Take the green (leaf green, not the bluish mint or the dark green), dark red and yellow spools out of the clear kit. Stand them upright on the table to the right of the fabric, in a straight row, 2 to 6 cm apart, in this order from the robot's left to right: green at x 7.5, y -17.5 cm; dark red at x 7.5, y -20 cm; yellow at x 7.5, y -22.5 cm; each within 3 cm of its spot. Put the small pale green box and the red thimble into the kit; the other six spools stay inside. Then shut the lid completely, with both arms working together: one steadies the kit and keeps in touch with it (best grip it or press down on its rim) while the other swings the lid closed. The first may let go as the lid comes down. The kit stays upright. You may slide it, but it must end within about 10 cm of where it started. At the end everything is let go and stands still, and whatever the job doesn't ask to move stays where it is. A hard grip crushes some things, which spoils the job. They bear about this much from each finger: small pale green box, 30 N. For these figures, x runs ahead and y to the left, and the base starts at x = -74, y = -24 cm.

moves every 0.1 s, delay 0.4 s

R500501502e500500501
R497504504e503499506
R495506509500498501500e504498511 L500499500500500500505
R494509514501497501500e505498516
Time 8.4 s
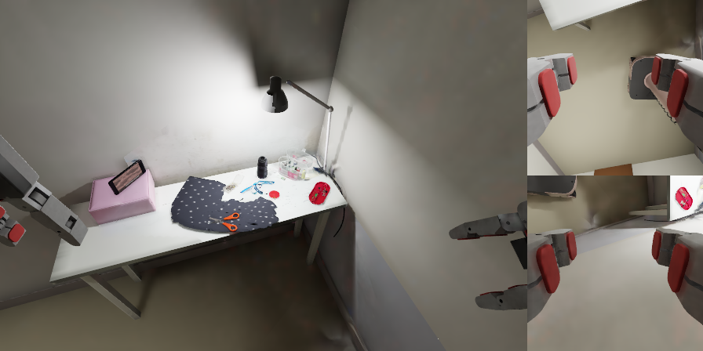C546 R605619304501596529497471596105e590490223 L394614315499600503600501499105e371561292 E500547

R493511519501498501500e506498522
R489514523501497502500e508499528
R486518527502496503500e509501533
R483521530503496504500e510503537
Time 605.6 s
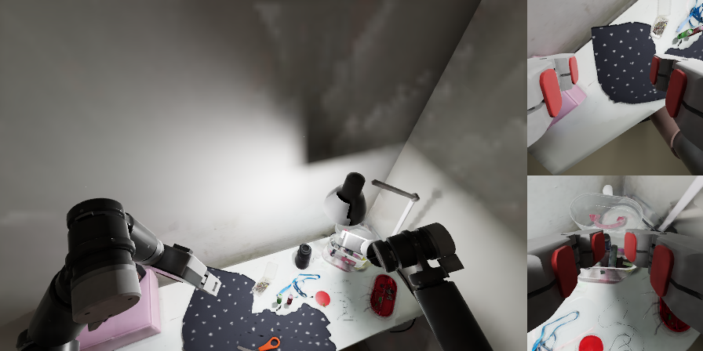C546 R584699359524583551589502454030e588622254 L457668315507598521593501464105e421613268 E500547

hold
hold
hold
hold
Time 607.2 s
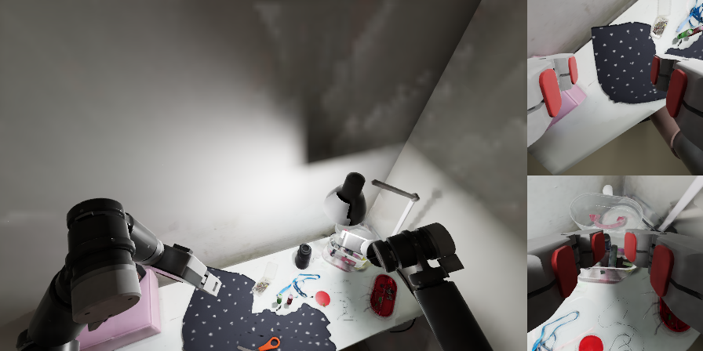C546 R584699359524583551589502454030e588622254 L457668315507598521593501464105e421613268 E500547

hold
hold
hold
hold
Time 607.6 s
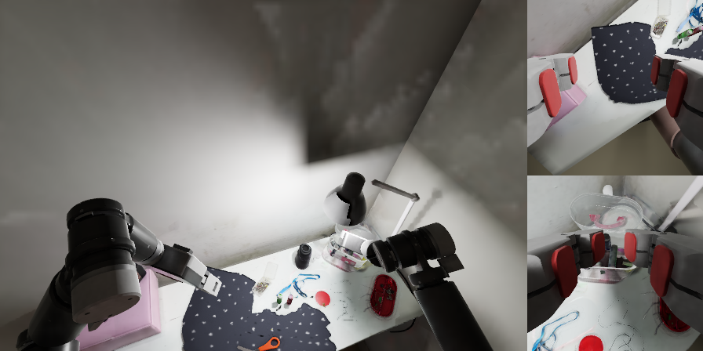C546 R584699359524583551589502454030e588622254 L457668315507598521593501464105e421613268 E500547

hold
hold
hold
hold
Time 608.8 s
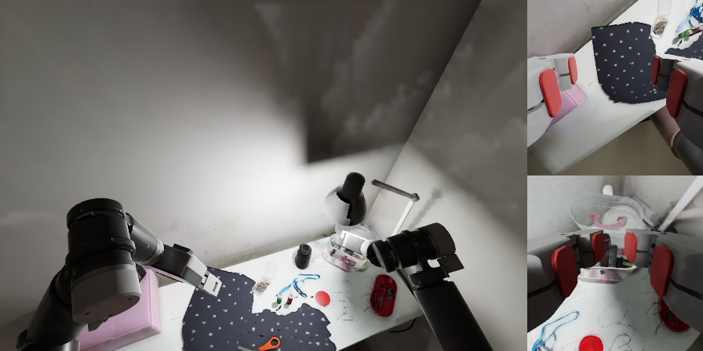C546 R584699359524583551589502454030e588622254 L457668315507598521593501464105e421613268 E500547

hold
hold
hold
hold
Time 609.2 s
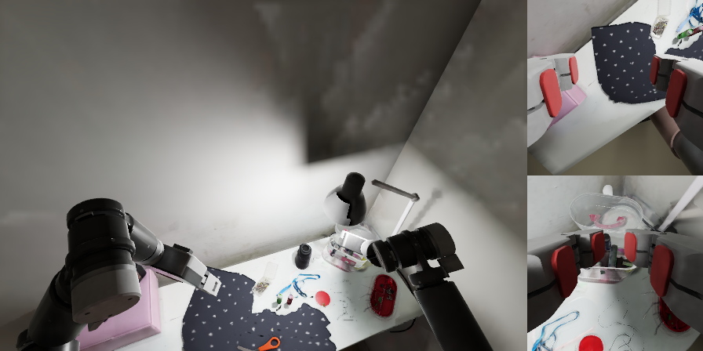C546 R584699359524583551589502454030e588622254 L457668315507598521593501464105e421613268 E500547

hold
hold
hold
hold
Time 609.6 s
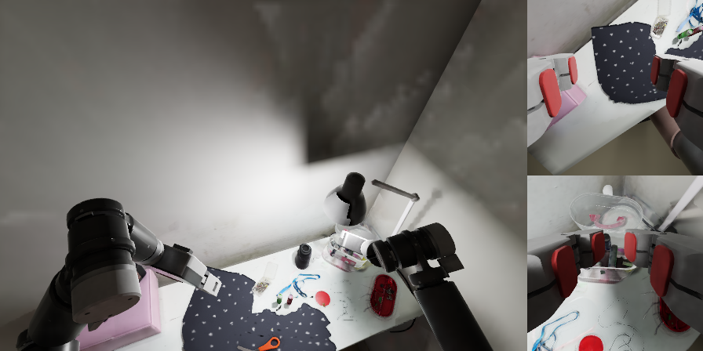C546 R584699359524583551589502454030e588622254 L457668315507598521593501464106e421613268 E500547

hold
hold
hold
hold
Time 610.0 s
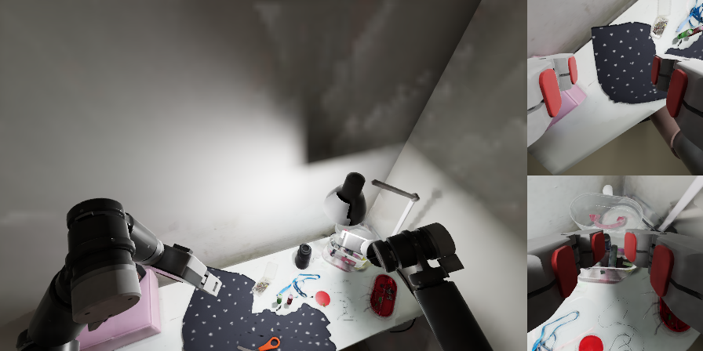C546 R584699359524583551589502454030e588622254 L457668315507598521593501464105e421613268 E500547

hold
R503500496
R506499492500498499500
R507499489501497499500
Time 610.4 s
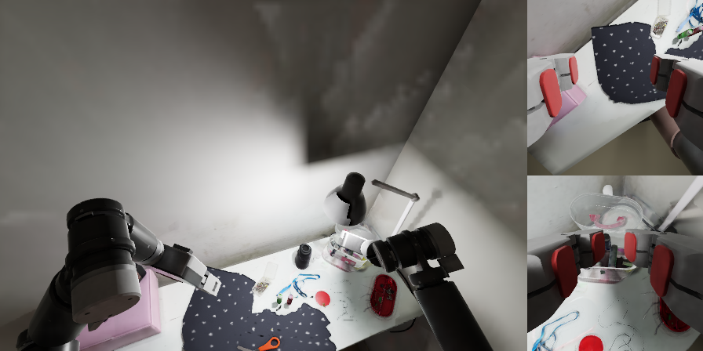C546 R584699359524583551589502454030e588622254 L457668315507598521593501464104e421613268 E500547

R508499488501497500500
R509500488500497500500
R507500492
R506500492500498500500
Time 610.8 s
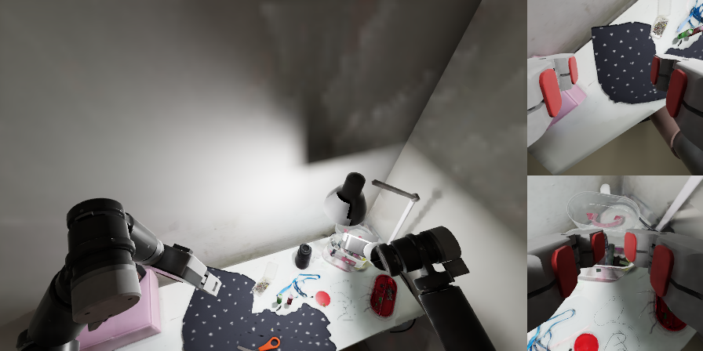C546 R585699357524582551590502456030e591623252 L457668315507598521593501464105e421613268 E500547

R507499491500497500500
R508499491500497499500
R506499492
R506499492500498500500
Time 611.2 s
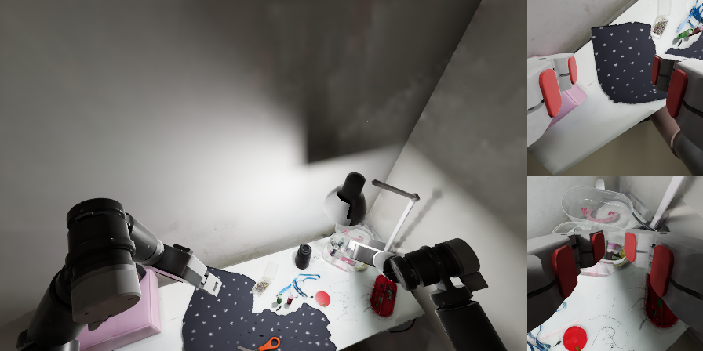C546 R588699353522582553591502459030e597624247 L457668315507598521593501464105e421613268 E500547

R505499493
R505500494500499500500
R504500495500498500500
R504499495
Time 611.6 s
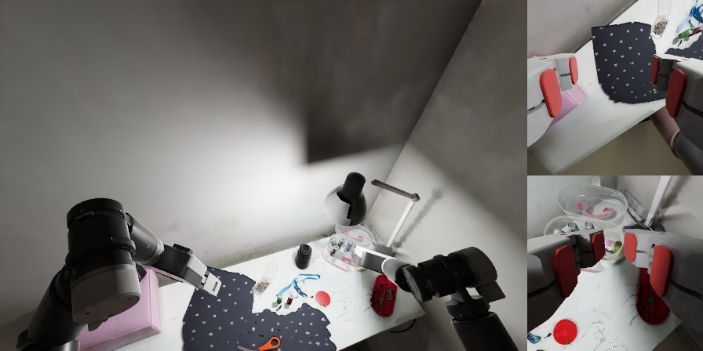C546 R590699349520582554593502463030e602625243 L457668315507598521593501464104e421613268 E500547

R504499495
R503500496500499500500
R503500497
R503500497500499499500
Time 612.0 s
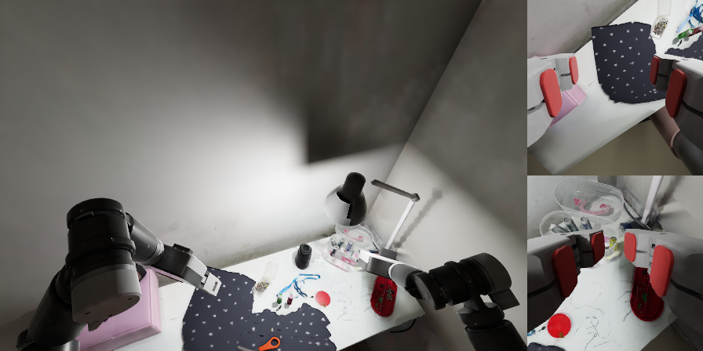C546 R592699346518582554594502465030e606625241 L457668315507598521593501464105e421613268 E500547

R502499497
R502499497
R502500497500499500500e511498498
R502500498e512497499
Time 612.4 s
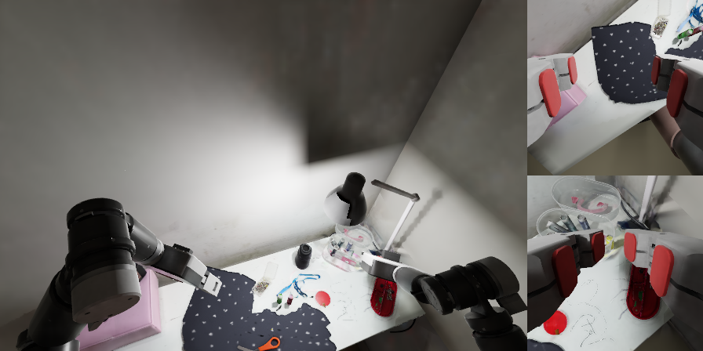C546 R594699345518582554594502466030e609625239 L457668315507598521593501464105e421613268 E500547

R502499498
R501499498
R502499499
R502500498501499500500
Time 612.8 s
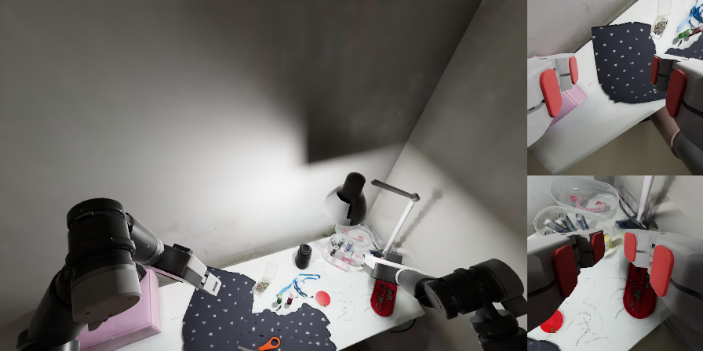C546 R595699344518582554595501468030e611625238 L457668315507598521593501464104e421613268 E500547

R501500498
R502500497
R502499498e508497502
R502499498e509497503
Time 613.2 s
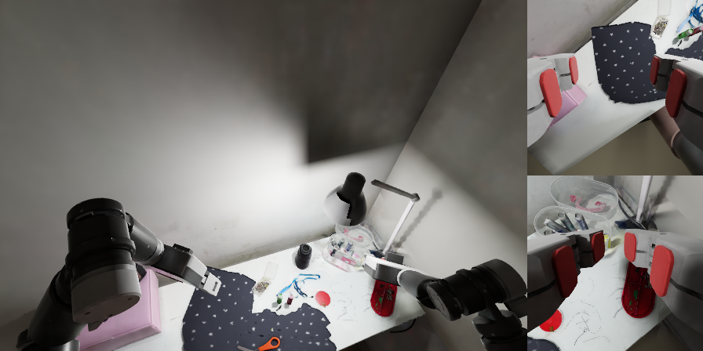C546 R595699343517582555595501468030e613624238 L457668315507598521593501464105e421613268 E500547

R502499499500499500500
hold
hold
hold
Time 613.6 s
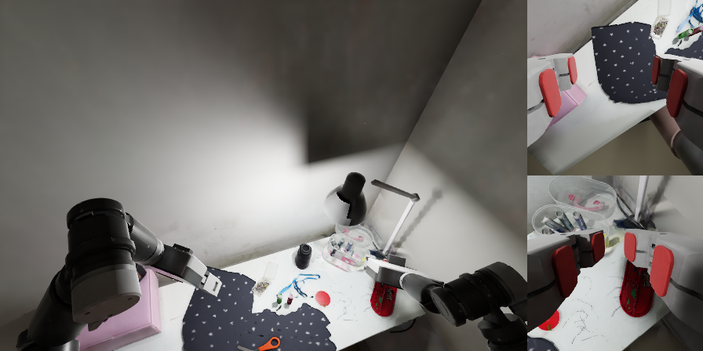C546 R596699342517581555595501468030e615624237 L457668315507598521593501464105e421613268 E500547

hold
hold
hold
hold
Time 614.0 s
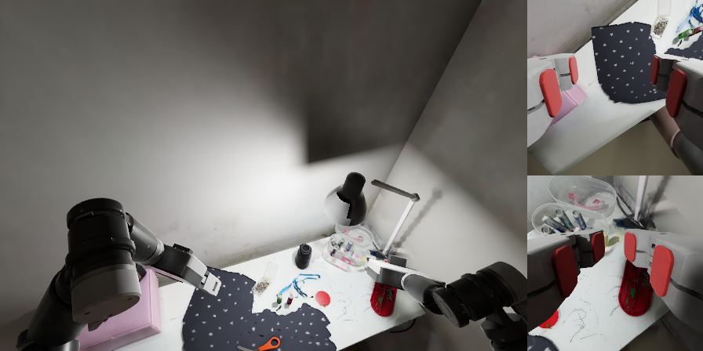C546 R596699342517582555595501469030e617623238 L457668315507598521593501464104e421613268 E500547

R500500499e501499500
R501501499499499500500e500500500
R502502500498498499500e498501500
R503503501498498499500e496501501
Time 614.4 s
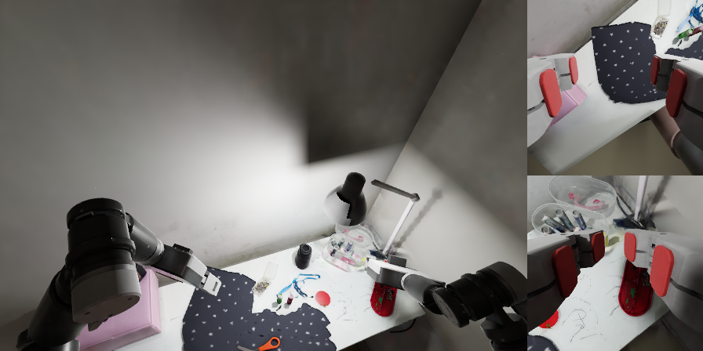C546 R596699342517582555595501469030e617623238 L457668315507598521593501464105e421613268 E500547

R504503501497498499500e495501501
R505505500496497499500e493502502
R504506500496497499500e493502501
R505506499496497499500e492502502
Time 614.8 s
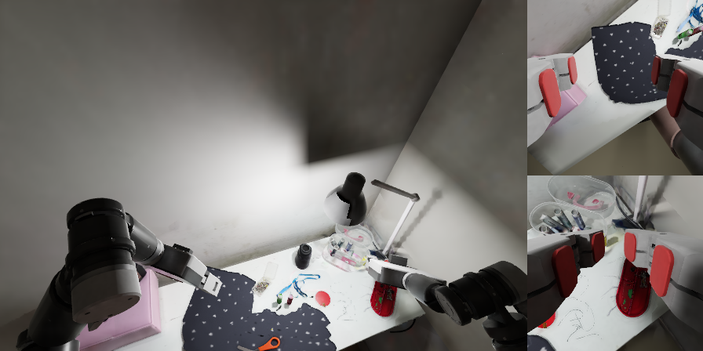C546 R597699342516582555596500471030e617623238 L457668315507598521593501464105e421613268 E500547

R504507499495495499500e491502501
R505507499495495500500e490503502
R504507498495495501500e489503502
R504508498495494501500e489502502
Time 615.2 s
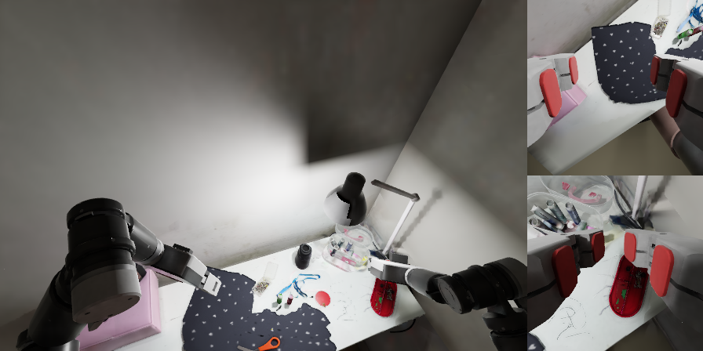C546 R599701342516585551597496476030e614624238 L457668315507598521593501464104e421613268 E500547

R502508498495493502500e488502503
R502508497495493502500e488502503
R501507498496493502500e488502503
R500506498497493503500e488502502
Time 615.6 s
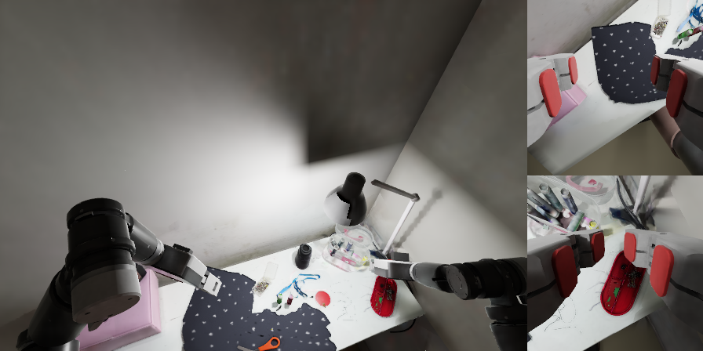C546 R601704342512589545599494486030e609625239 L457668315507598521593501464106e421613268 E500547

R500506497498493504500e489502501
R500506497499492505500e489501501
R500505497500492505500e488501502
R500503497501493504500e488501502
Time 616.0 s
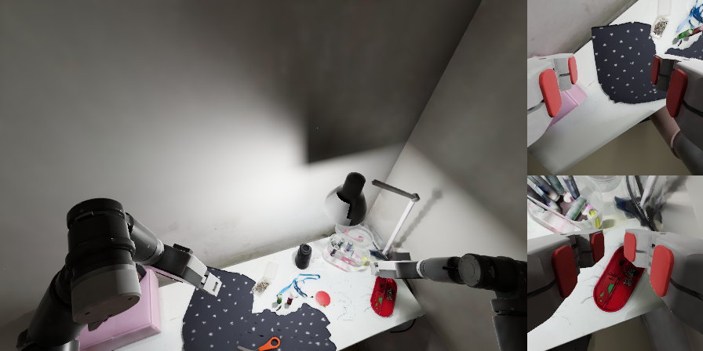C546 R602708341504592540600496499030e604626240 L457668315507598521593501464105e421613268 E500547

R500503498501493504500e489500502
R500503498502493504500e490500503
R501501499504494504500e490500501
R501501498504494504500e491500501
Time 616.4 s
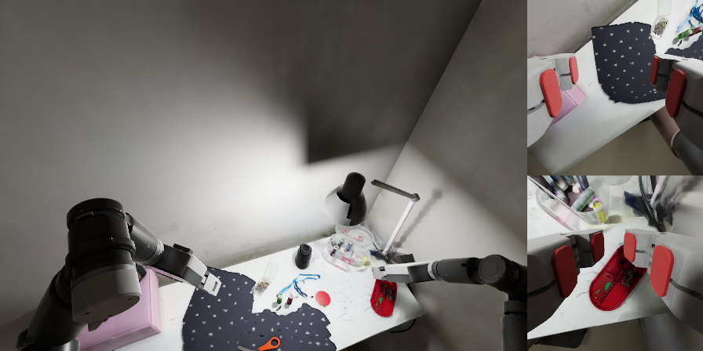C546 R602710340493592539599502512030e599627241 L457668315507598521593501464105e421613268 E500547

R502500498504495503500e492500502
R503499499505495503500e491499501
R504499498506496502500e492499501
R505499498505497501500e492499500
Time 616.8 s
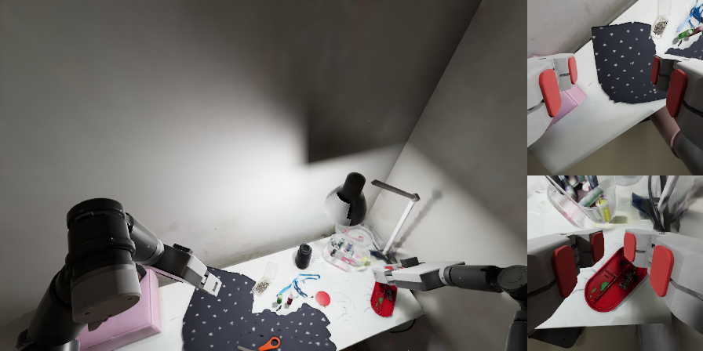C546 R602711339483590541597507524030e595627242 L457668315507598521593501464106e421613268 E500547

R505499497505497501500e494499501
R506498499505497501500e495499500
R505499498505498500500e495499501
R506499498504499500500e494499499
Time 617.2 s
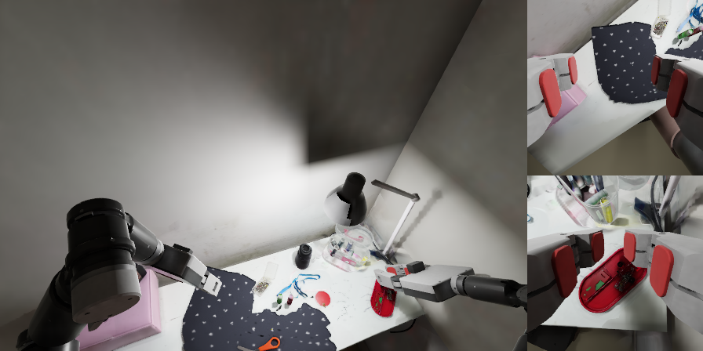C546 R603711338477586546594508532030e591627242 L457668315507598521593501464105e421613268 E500547

R504499497503499500500e497499500
R504499499503499499500e497499499
R503499499e498499500
R501499499501500500500e499499500
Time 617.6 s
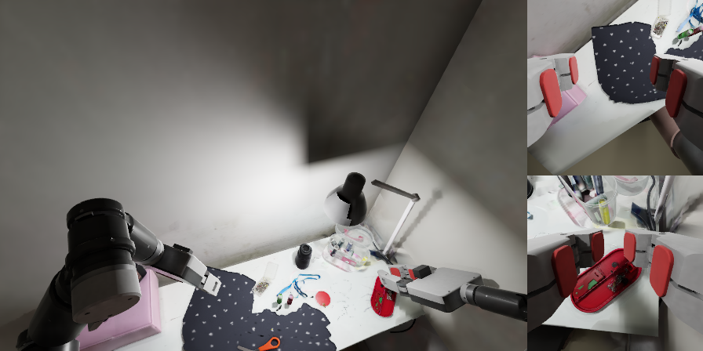C546 R605710338474582552593506537030e589627242 L457668315507598521593501464105e421613268 E500547

Re499500500
hold
hold
hold
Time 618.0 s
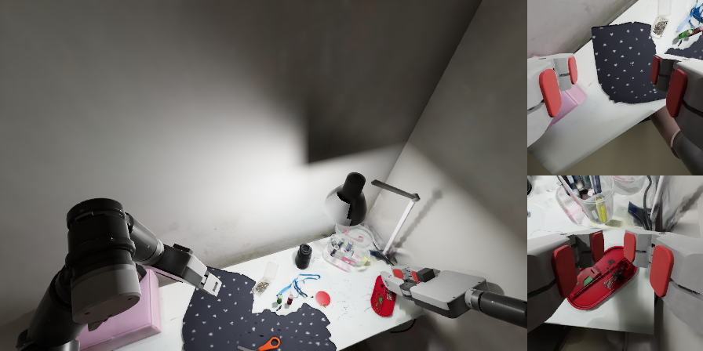C546 R607710337474580554592504538030e588627242 L457668315507598521593501464106e421613268 E500547

hold
hold
hold
hold
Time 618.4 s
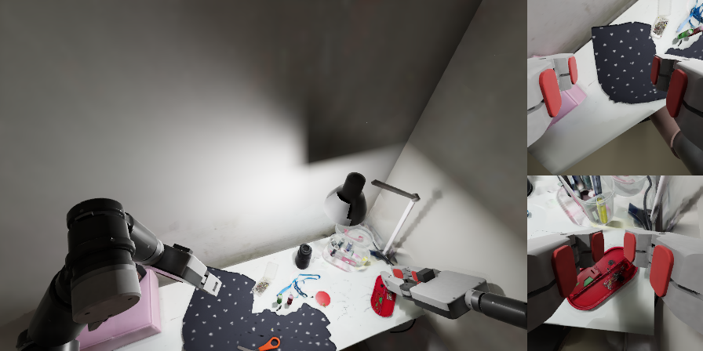C546 R607710337474580555592504538030e587627242 L457668315507598521593501464105e421613268 E500547

hold
hold
hold
hold
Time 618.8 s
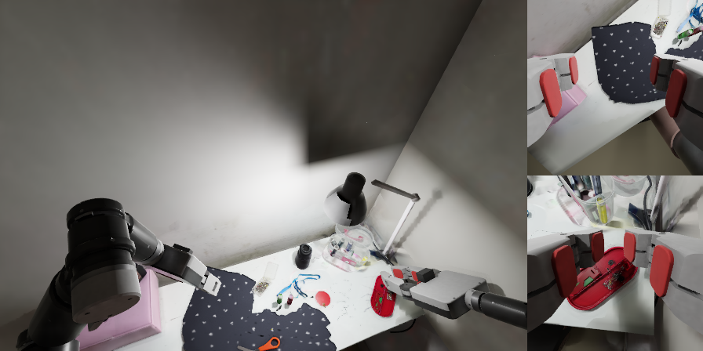C546 R607710337474580555592504538030e587627242 L457668315507598521593501464105e421613268 E500547

hold
hold
hold
hold
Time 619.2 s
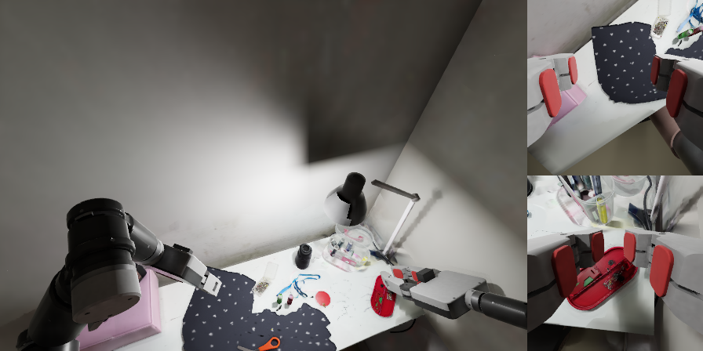C546 R607710337474580555592504538030e587627242 L457668315507598521593501464106e421613268 E500547

hold
hold
hold
hold
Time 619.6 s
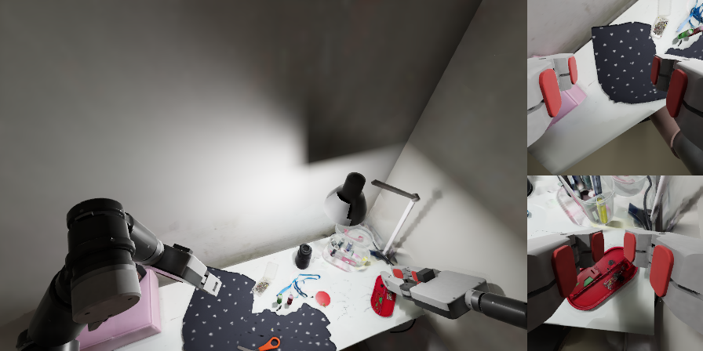C546 R607710337474580555592504538030e587627242 L457668315507598521593501464105e421613268 E500547

hold
hold
hold
hold
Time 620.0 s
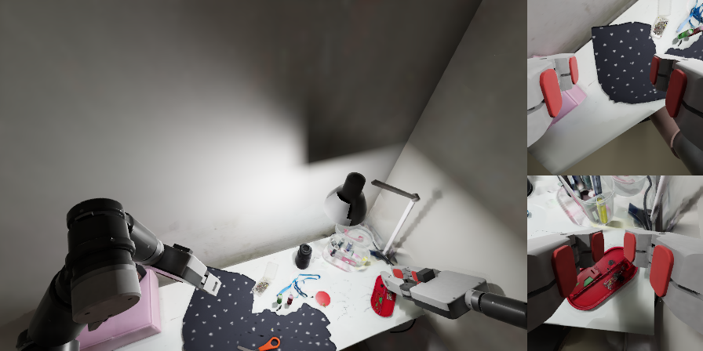C546 R607710337474580555592504538030e587627242 L457668315507598521593501464105e421613268 E500547

hold
hold
hold
hold
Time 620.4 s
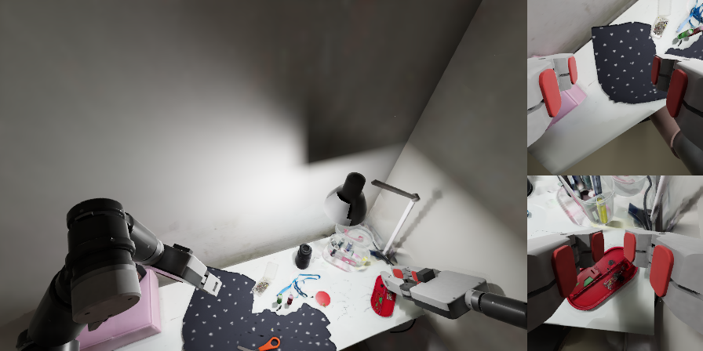C546 R607710337474580555592504538030e587627242 L457668315507598521593501464106e421613268 E500547

hold
hold
hold
hold
